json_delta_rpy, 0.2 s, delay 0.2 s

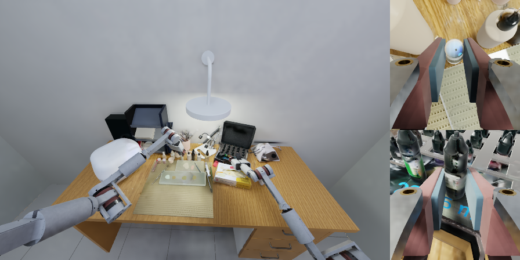R 759 -259 53, 87 2 -50, 3 -100 1, 17. L 784 97 63, 39 -16 -90, -39 -92 0, 16. Base. Camera 110 0 734, 82 0 -57, -1 -100 -1

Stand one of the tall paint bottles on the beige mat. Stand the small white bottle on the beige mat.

{"right": {"position": {"x": -0.1, "y": 0.3, "z": 4.3}, "grip": 0.14}, "left": {"position": {"x": -0.9, "y": 1.0, "z": 5.0}, "rotation": {"roll": 0.1, "pitch": 0.2, "yaw": 0.0}, "grip": 0.12}}
